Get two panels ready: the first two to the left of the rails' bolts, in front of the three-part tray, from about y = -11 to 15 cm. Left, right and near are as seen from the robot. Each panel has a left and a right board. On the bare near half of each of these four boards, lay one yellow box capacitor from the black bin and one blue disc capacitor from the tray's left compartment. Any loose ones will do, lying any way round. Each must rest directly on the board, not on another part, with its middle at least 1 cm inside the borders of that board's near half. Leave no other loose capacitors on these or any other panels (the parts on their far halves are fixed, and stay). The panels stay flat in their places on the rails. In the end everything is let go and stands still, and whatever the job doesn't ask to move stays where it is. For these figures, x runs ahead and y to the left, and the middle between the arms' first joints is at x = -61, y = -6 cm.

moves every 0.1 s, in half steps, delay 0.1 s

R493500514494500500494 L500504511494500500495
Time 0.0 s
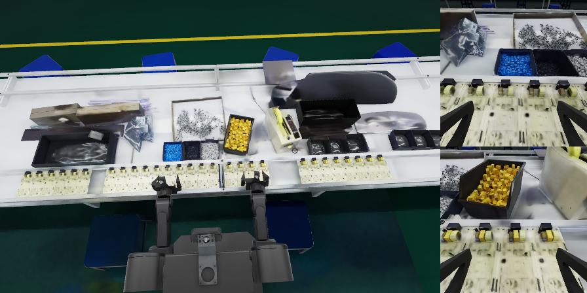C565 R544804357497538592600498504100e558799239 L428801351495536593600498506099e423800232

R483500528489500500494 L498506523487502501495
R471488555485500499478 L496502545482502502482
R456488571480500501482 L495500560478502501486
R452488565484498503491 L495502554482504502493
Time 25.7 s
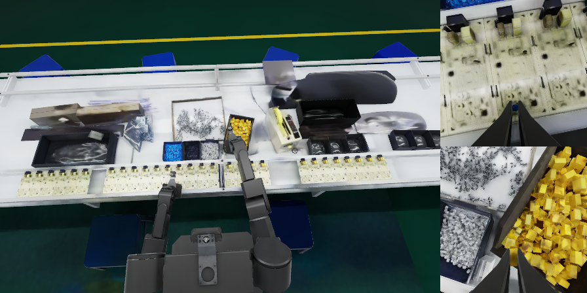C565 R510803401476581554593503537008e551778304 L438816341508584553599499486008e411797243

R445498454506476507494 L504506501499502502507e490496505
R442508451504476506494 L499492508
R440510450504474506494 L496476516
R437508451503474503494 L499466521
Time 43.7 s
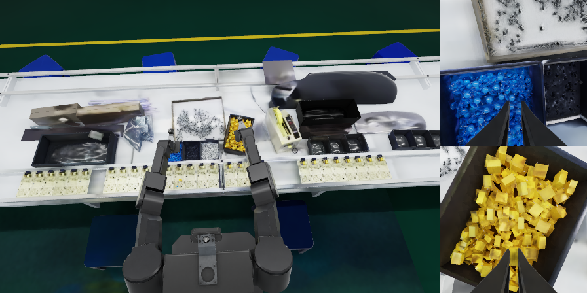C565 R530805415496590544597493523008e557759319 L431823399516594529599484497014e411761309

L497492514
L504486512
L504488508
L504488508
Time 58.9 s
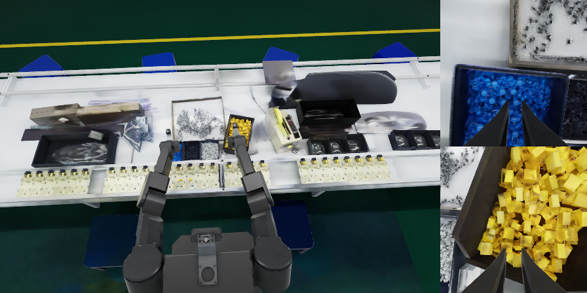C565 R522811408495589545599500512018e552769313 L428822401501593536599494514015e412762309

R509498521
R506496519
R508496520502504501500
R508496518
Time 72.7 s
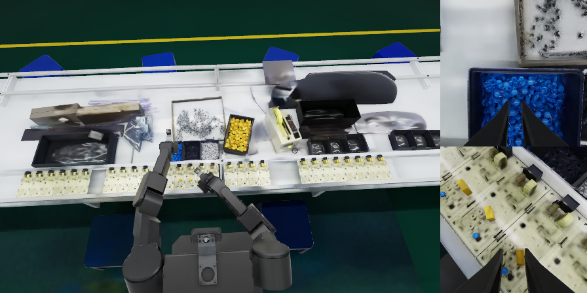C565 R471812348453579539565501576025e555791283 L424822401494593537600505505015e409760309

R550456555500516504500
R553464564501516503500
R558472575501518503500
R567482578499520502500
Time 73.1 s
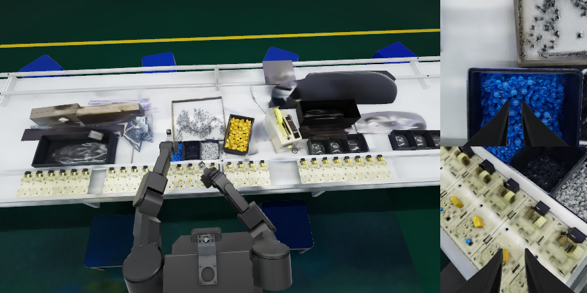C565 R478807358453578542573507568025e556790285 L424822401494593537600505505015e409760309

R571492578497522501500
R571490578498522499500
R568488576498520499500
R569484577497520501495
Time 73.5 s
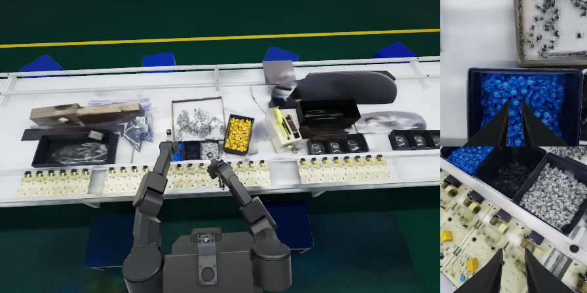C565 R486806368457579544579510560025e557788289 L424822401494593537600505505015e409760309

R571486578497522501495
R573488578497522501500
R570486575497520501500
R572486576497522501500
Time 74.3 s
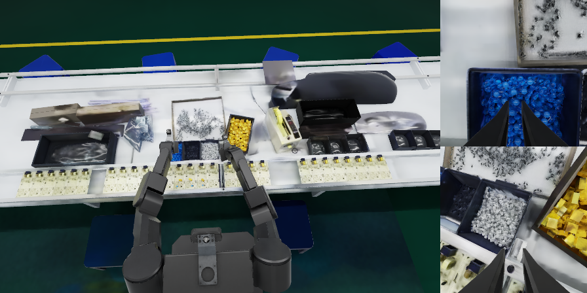C565 R503804392464580548590517539021e558779301 L424822401494593537600505505015e409760309

R568494576496522500500
R559500577497520503500
R547504562497516503500
R531510550497512501500
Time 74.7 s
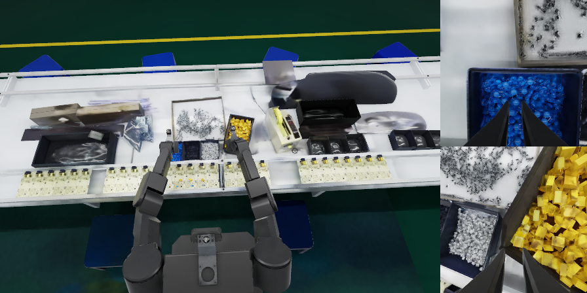C565 R513806405470581550595519526021e557773308 L424822401494593537600505505015e409760309

R517512540497508501500
R506510536497506501500
R498502533
R499496525
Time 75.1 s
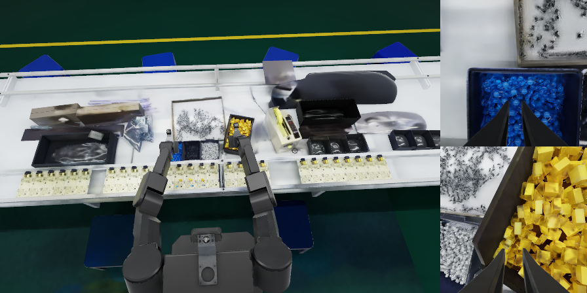C565 R515810411471582550595520523021e555769312 L424822401494593537600505505015e409760309

R503496520
R501496520501504503500
R499494521
R494492521
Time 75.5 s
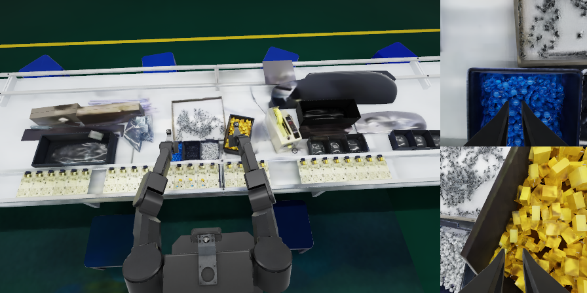C565 R515813412472582550596520521021e554766314 L424822401494593537600505505015e409760309

R498490523
R501490522
R499488515
R498486512
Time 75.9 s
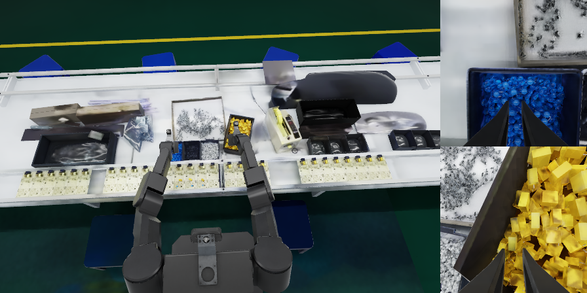C565 R515814414472582550596520521021e553764316 L424822401494593537600505505015e409760309

R497484509
R497482509
R498480512
R496480511
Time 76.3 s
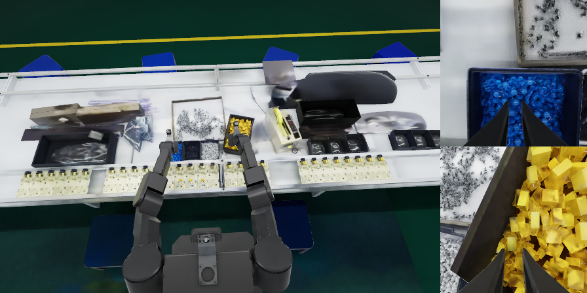C565 R515814415472582550596520521021e553764317 L424822401494593537600505505015e409760309

R497482509
R498490506
R499496502
hold
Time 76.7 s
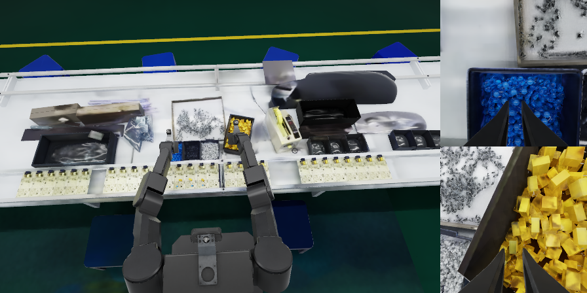C565 R515812415471581551596520521021e552763318 L424822401494593537600505505015e410760309

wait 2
R496506505 L500508500
R495512509 L500514500
R493518506 L503516499
R497522501 L500518496
R501526498 L499518497
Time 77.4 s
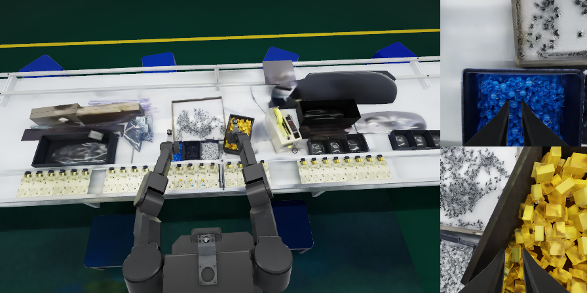C565 R513814418470580552595521521021e551761319 L425824401494593537600504505015e411760310

R503524497 L499516497
R501518496 L499514497
R501516498 L498512499
R501512498499500497493 L498510499
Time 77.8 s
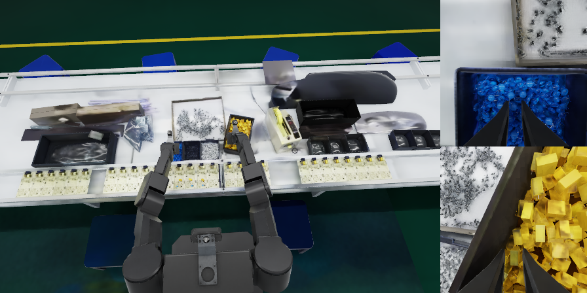C565 R513816418470580551595522521019e550760320 L425826401494592538600504505015e411760310

R501508496497500497493 L500510496
R503506497 L500508496
R501504498 L499506497
R501504498 L499506497
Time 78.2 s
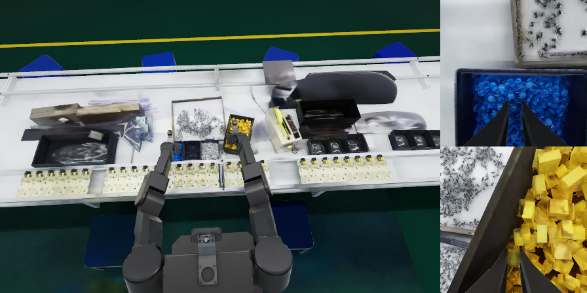C565 R513816417471581551595521521013e549759320 L425826401494592538600504505015e412760310

R501504498 L499506497
R501504498500500500495 L499506497497500501486
R503504499500500500495 L499506497497500501486
R503504499 L491508495497498501495
R503504499 L491506497499498502495
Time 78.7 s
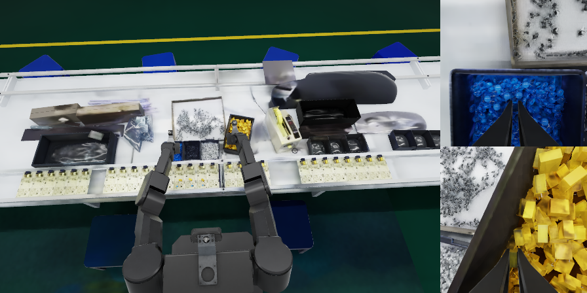C565 R513816417471581551595521521009e549759320 L426826402495593537600504504006e412760311

R503504499 L493504497499498502495
R503504499 L493504497
R503504499 L493504497
R503504499 L494504498
R503504499 L496502499
R503504499 L494502498
R503504499 L494502498
R503504499 L496504499
R501504498 L496504499
R501504498 L494504498
R501504496 L495504496
L497502497
L499504497
L499502497
L499504497
L499502497
L499502497
R500488500 L500500500500500500514
R503474499 L502498501500500500506
R503462499504500495492 L502500501500502496500
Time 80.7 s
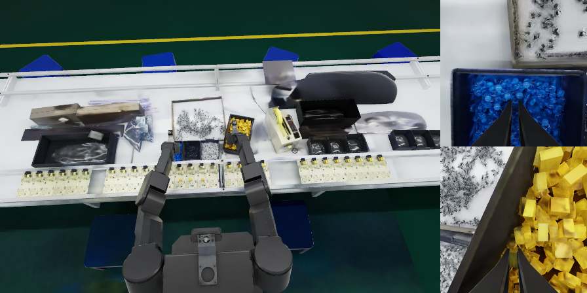C565 R511814416471582549596521521009e549760320 L425826402494593537600504506013e412760311

R504458500505500493492 L507500503500502494500
R509464499507500494493 L506500502500500494500
R516470502505500493493 L505500504500500494500
R517480500504500495493 L503500503
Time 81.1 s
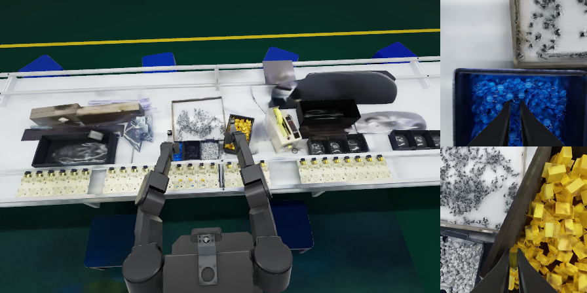C565 R510809415474582551596517522009e550763318 L426826402497593537600501505012e412759311

R517484500505502493493 L502500501
R516486497503500493493 L502502501
R515486495503500493493
R518482498503500493493 L503504499
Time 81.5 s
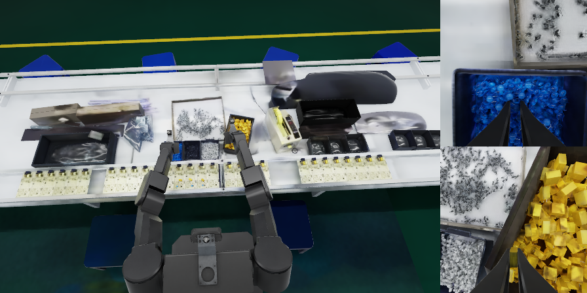C565 R511806414477582552597513522009e551764317 L426826402497593538600501505012e412759311

R515486499502500494493
R516492504
R514498503 L503504499
R515500501 L503504499
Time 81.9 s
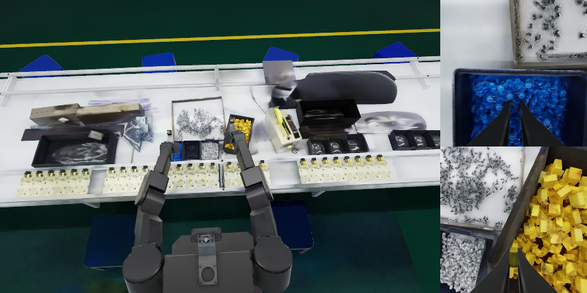C565 R511805414478582552597512522009e551764317 L426826402497593538600501505012e412759311

R515500501
R514500503
R514500503 L503504499499500497489
R508500501 L503504499499500497489
R504498501 L503504499499500497495
L503502499498500499495
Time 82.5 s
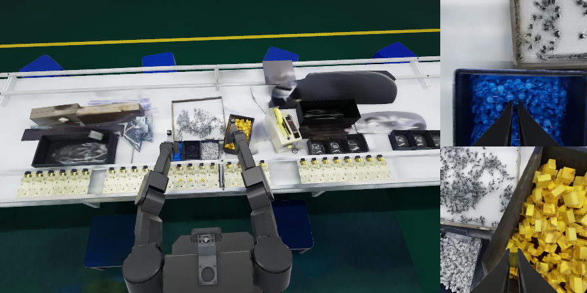C565 R513805414479583552597511522009e552764316 L425826402497593538600501505007e412759311

L503504499498500499495
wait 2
L503502499
hold
L503502499
L503502499
L503502499
L503502499
L504502500
L504502500
L503502499
L503502499
hold
L503500499499500497514
L504498501499500497508
L504484501499500497507
L501472498
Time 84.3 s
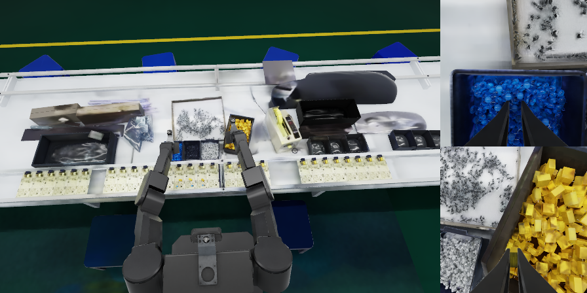C565 R513805414479583552597511522009e552764316 L426826402498593537600500505014e411759311

L503466503496502500500
L503464510494502500500
L508474514
L506484519
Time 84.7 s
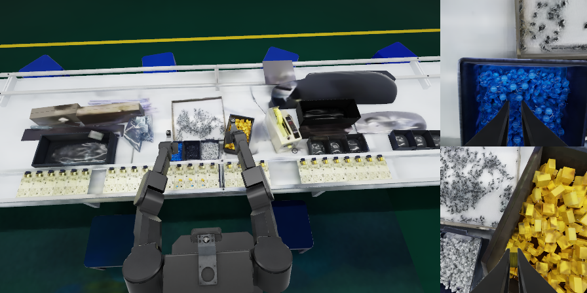C565 R513805414479583552597511522009e552764316 L423825399497595530600501507014e411759311

L513490518
L515486516
L518480515
L516480514
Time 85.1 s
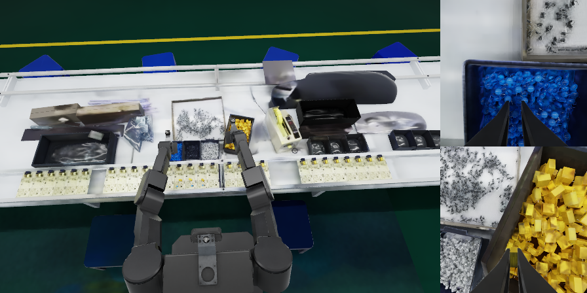C565 R513805414479583552597511522009e552764316 L423825400496595530600501507014e411758312

L516480514
L518480515
L516480514
L511484511
L502492505
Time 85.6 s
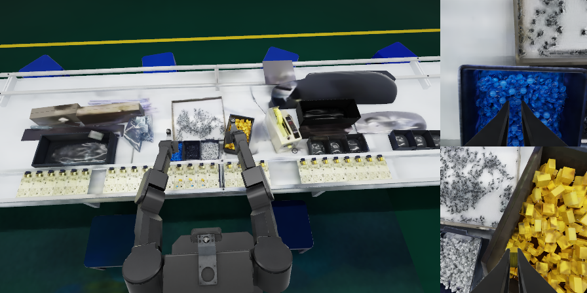C565 R513805414479583552597511522008e552764316 L425824401498595531600500506014e412757312

hold
hold
L499504504
L502508505
L501510503
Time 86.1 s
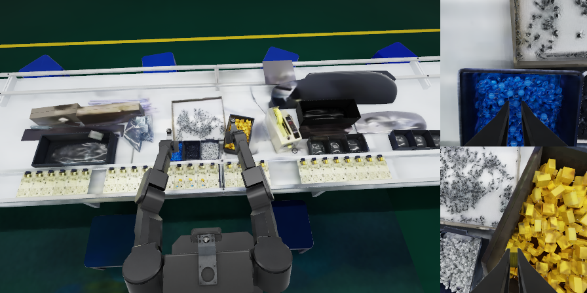C565 R513805414479583552597511522008e552764316 L426823402498595533600500506014e413757313

L503514499
L501516498
L499514497
L501512498
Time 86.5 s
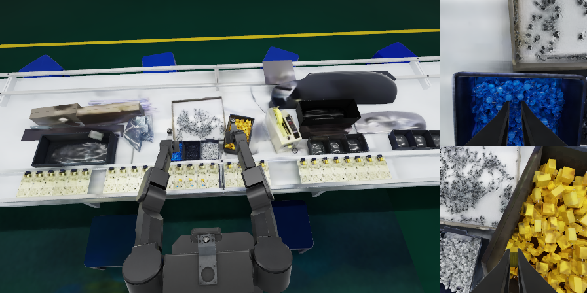C565 R513805414479583552597511522008e552764316 L426825403498595532600500506014e414756314

L501508498
L501506498
L499506497
L501506498
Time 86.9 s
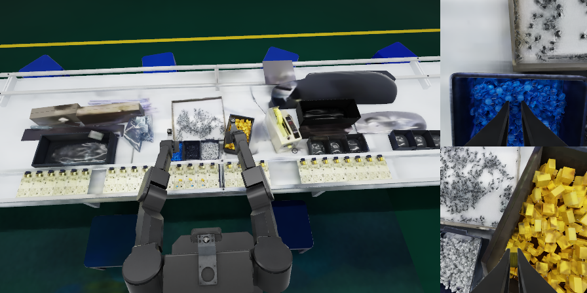C565 R513805414479583552597511522008e552764316 L426826403498595532600500506014e414755314

L501506498
L501506496
L501504496
L501504496
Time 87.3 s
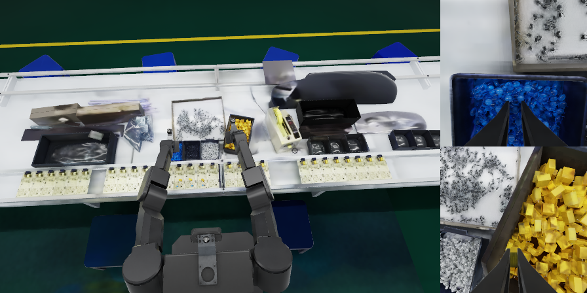C565 R513805414479583552597511522008e552764316 L426826403498595532600500506014e415755314

L501504496
L501504496
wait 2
L499500497
hold
L499504497
L498508495499500502494
L496508492497500501494
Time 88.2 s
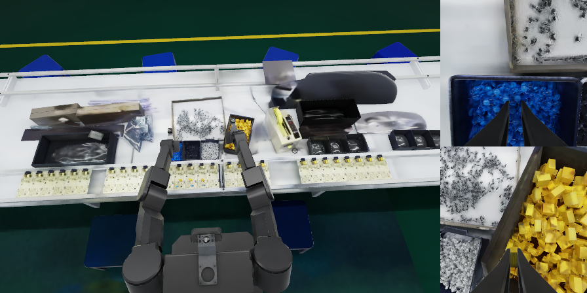C565 R513805414479583552597511522008e552764316 L426825403498594533600500506008e415755314

L496506494
L500506496
L500506496
L500506496
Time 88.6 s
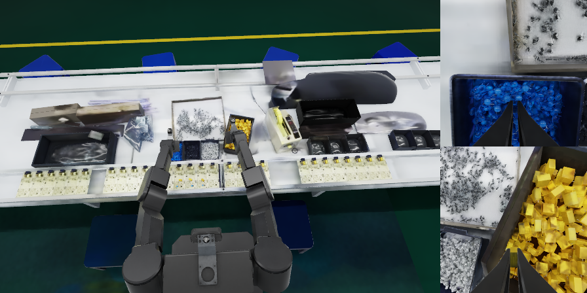C565 R513805414479583552597511522008e552764316 L426825403498594533600500506006e414755314

L500504496500500500495
L500506496500500500495
L500506496
L497504497
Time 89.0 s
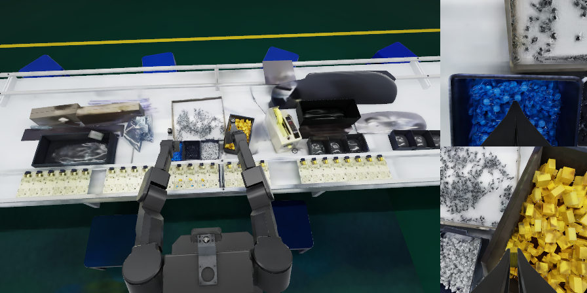C565 R513805414479583552597511522008e552764316 L427825403498594533600500505000e414756314

L497504497
L499504497
L499504497
L499504497
L499504497
L499504497
L499504497
L499504497
L499504497
L497504497
L499504497
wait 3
L497492497498500499514
L497480497498500499509
L489466483495500507514
L481450476491500514505
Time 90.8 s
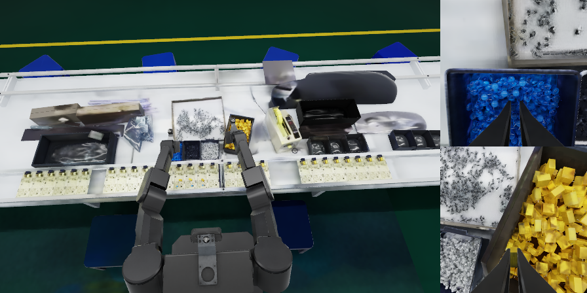C565 R513805414479583552597511522008e552764316 L425825397496597525600503506012e412757312

L487458495498504512500
L501466522505504504500
L504476525504502501500
L504474525
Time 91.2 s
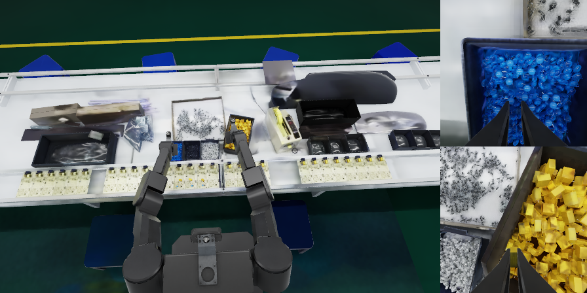C565 R513805414479583552597511522008e552764316 L423824395493597521600506506014e410759310

L504474525
L504472523
L504472523506502500500
L504472523506502500500
